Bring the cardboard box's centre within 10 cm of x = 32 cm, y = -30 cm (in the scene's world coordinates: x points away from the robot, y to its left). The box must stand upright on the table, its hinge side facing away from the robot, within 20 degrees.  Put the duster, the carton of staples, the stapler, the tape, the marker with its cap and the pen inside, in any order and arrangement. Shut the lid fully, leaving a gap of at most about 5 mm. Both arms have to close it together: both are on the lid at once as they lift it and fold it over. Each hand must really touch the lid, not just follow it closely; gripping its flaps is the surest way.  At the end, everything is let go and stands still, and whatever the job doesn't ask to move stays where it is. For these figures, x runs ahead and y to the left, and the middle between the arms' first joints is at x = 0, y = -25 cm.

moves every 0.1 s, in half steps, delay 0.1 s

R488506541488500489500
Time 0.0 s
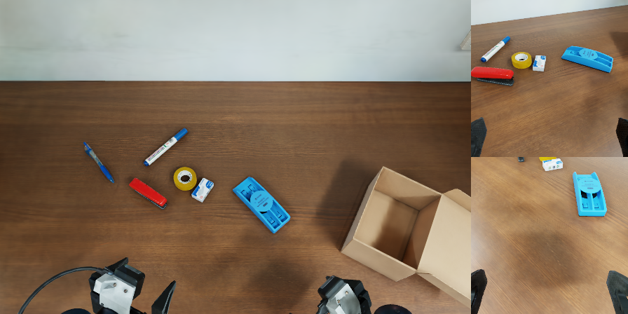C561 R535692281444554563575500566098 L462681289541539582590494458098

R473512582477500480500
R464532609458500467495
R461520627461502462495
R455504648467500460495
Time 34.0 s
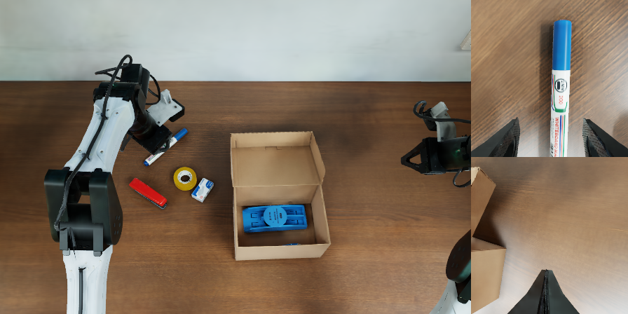C561 R590683350452582532588543521001 L453711375516597518576499435048

L518522499
L518512497
L518506497
L516504499
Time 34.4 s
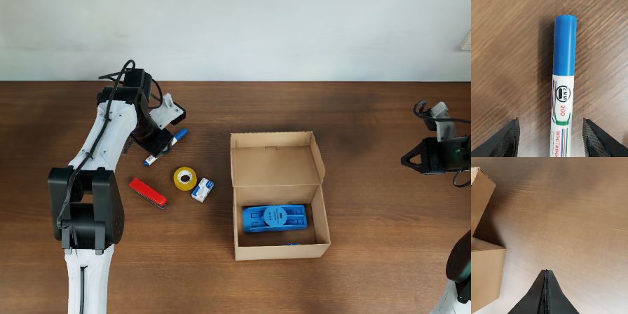C561 R590683350452582532588543521001 L454713375516597518576499435048

L516504497
L516504497
L514502498
L508502500
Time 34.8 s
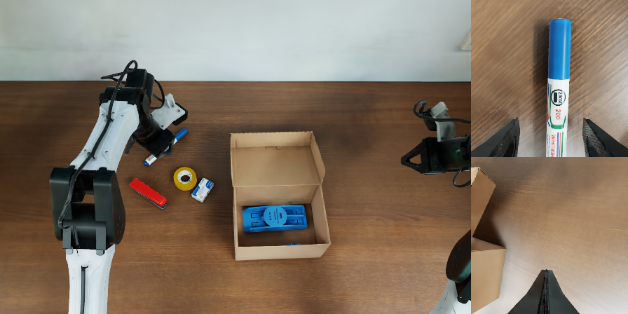C561 R590683350452582532588543521001 L456713375517597517576499435048

hold
hold
L499496502
L499494502
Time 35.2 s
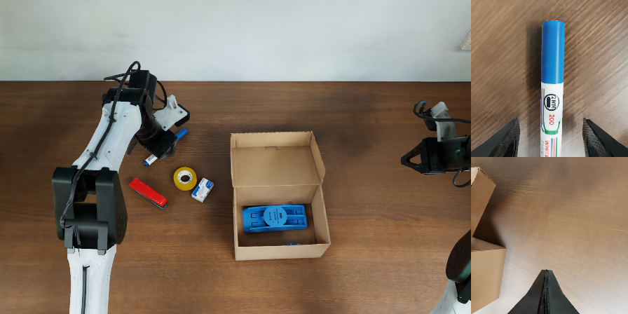C561 R590683350452582532588543521001 L456714375517597517576498435048

L499494502
L499496502
L499494502
L499494502
L499496502
L499496502
L499496502
L499496502
L499496502
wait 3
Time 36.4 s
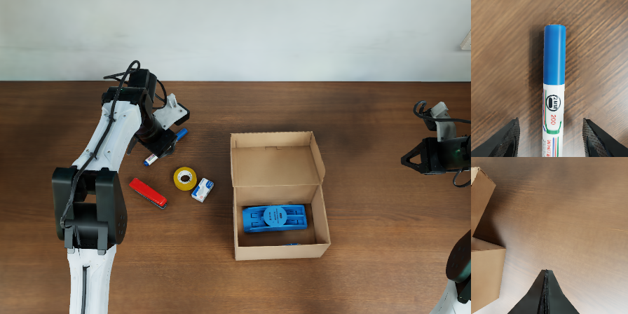C561 R590683350452582532588543521001 L456713375517597517576499435048

hold
L499500498498500501460
L499500498498500501460
L500502500500500500475
L500504500500500500487
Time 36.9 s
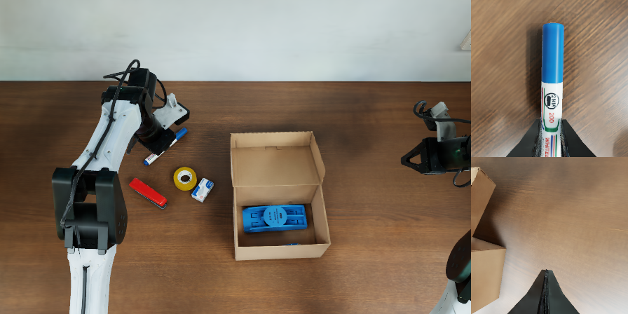C561 R590683350452582532588543521001 L456713375516597517576499435014

L500504500500500500487
L500504500500500500487
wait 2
L493466492
L488430483
L507388469499508498490
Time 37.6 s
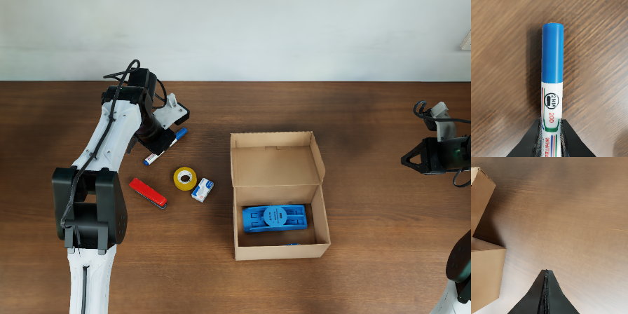C561 R590683350452582532588543521001 L456713373516598514576497435014

L529348464505516494490
L559322459515526489490
L587312450524534482490
L618328426516542478490
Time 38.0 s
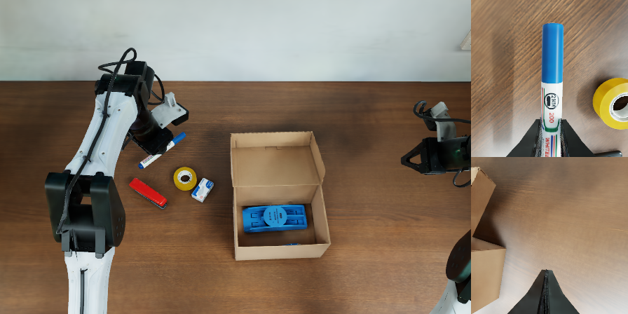C561 R590683350452582532588543521001 L459696366518598510571494430014

L627358403502546479490
L627390396494546481490
L626400401496544480490
L630394404504542478490
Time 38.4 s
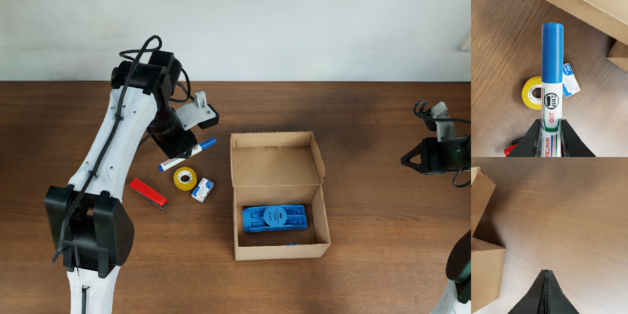C561 R590683350452582532588543521001 L476683352524597499555485418014

L633386401509542474490
L634394392509542474490
L632410384504542474490
L630444377495540478490
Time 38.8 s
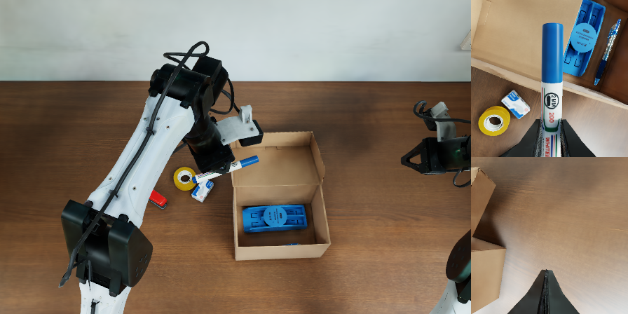C561 R590683350452582532588543521001 L500671335532595493531482407014

L625468376488540483490
L606502388484536488490
L588526404479532492490
L554558431475524501490
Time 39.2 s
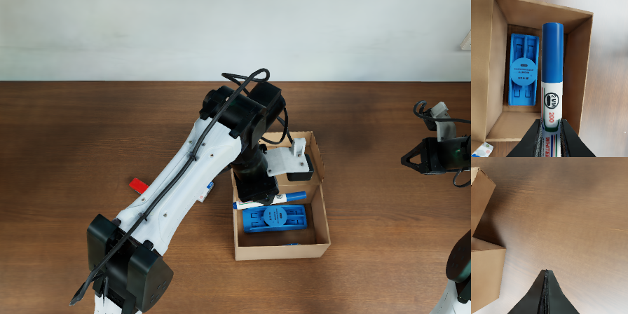C561 R590683350452582532588543521001 L519672318533592480511476404014

L535582456473520508490
L517564472479512506490
L511530480487508500490
L510490484496506493490
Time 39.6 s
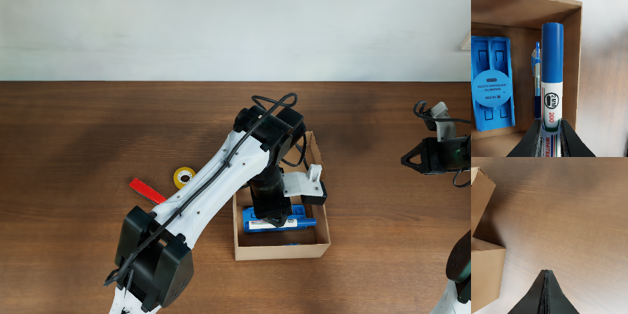C561 R590683350452582532588543521001 L522684315526592469507466406014

L509482483498506492490
L510482484498504492490
L510482484498504492490
L508484485498504494490
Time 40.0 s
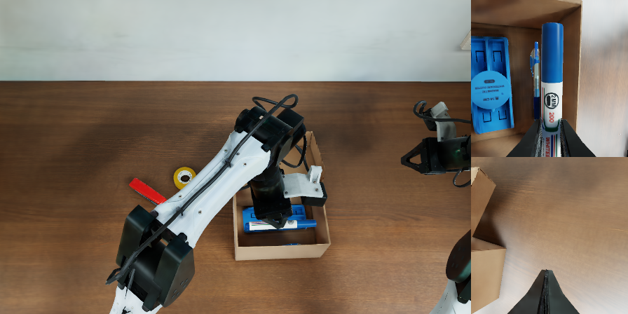C561 R590683350452582532588543521001 L523684314526591468506466406014

L505484488
L500486494
L499486496
L498486499
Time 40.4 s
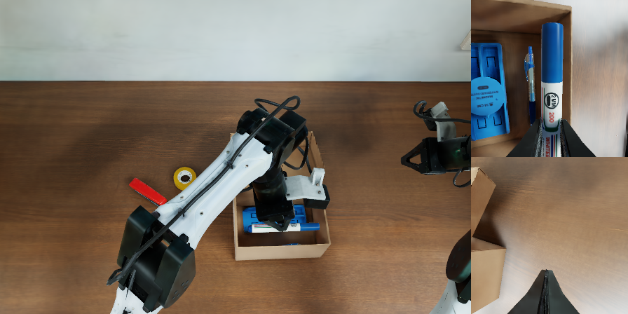C561 R590683350452582532588543521001 L524684313527590467504465407014

L498488501
L498494501
hold
hold
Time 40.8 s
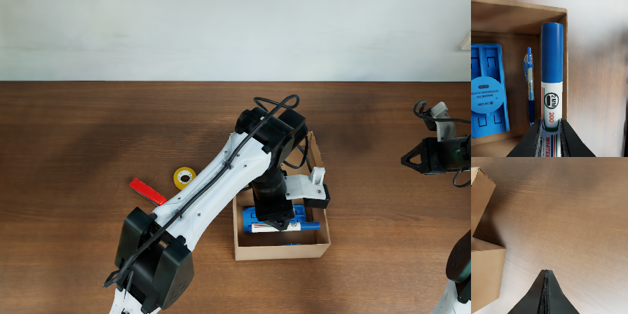C561 R590683350452582532588543521001 L524683313528590467504465406014

hold
L502524501497498503490
L504548501495498506490
L502582499494498506490
L502606499495498506490
L499608496494498506490
L496598495495498506490
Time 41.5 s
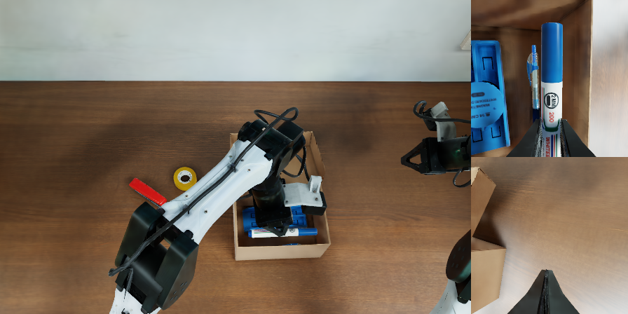C561 R590683350452582532588543521001 L524695313527590466504464407014

L498580499495498506490
L496572495495498506490
L498556499495498506490
L494546495494498508490
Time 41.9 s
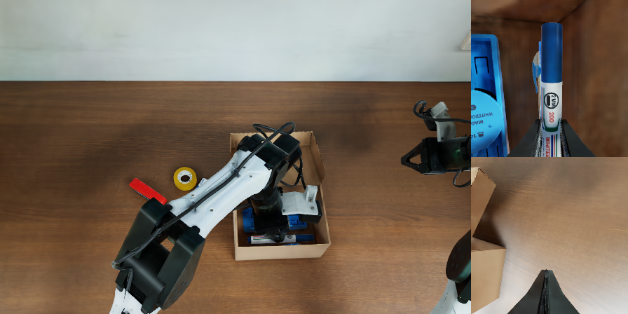C561 R590683350452582532588543521001 L524702313528590467504465406014

L498536499494498506490
L498536499494498506490
L498536499495498506490
L498536499495498506490
L498534499495498506490
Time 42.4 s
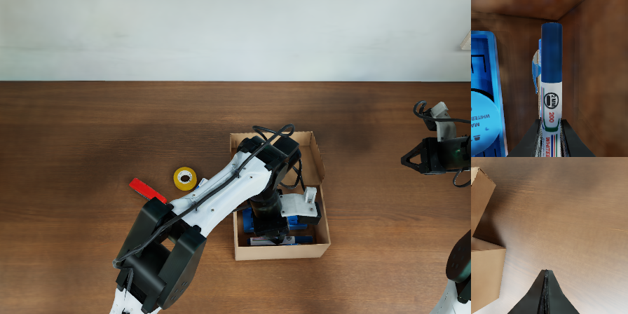C561 R590683350452582532588543521001 L524704313527590467504464407014

L497526497495498506490
L498514499
hold
hold
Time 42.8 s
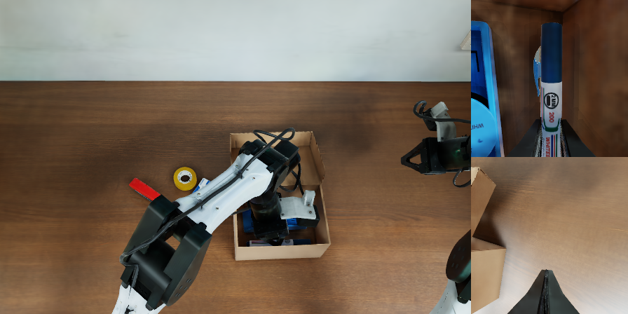C561 R590683350452582532588543521001 L524707312526590465505462408014

hold
hold
L498500501501500502516
L498500501500500500516
L500500500502500499513
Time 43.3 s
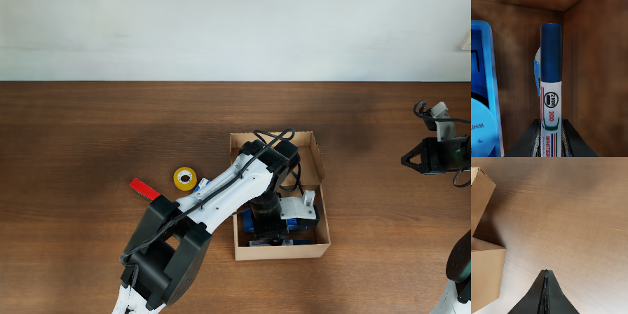C561 R590683350452582532588543521001 L524707312526590465506462408029

L500498500
hold
L501494502
L501448502
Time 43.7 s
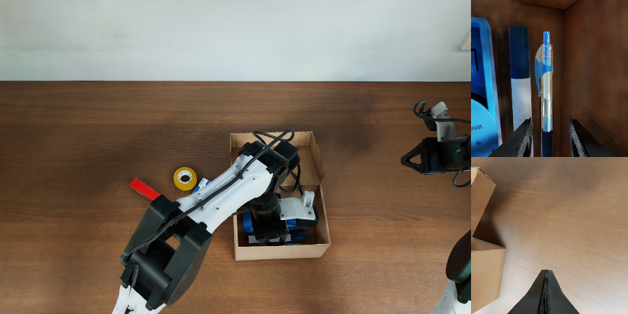C561 R590683350452582532588543521001 L523708312526590465506462408029

L501402502
L507354510508500493500
L514330519516498485500
L495342525517472488500
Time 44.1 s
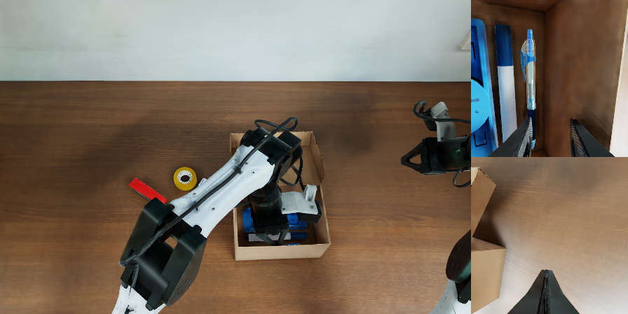C561 R590683350452582532588543521001 L522696311523590462507459409029

L476358530517448495500
L438394538516420499506
L406430548514402504506
L378468554509390510506
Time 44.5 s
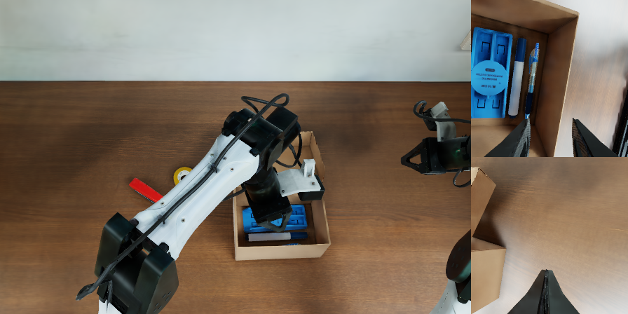C561 R590683350452582532588543521001 L517677315535592481533469411034

L373492551508388512500
L377512548507386515505
L376520546505386515500
L376526546505384515505
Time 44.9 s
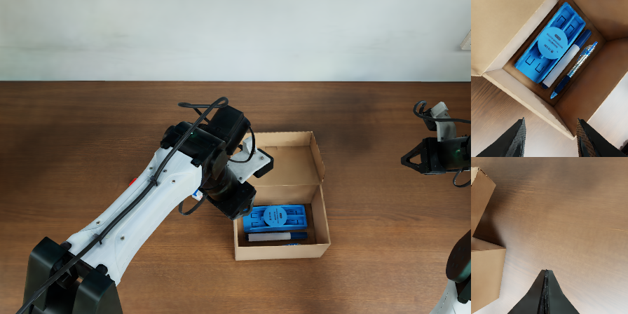C561 R590683350452582532588543521001 L499680322533594505577476441040

L375528549505384515500
L374532547503384518505
L373532549503384518500
L373534549504384520505
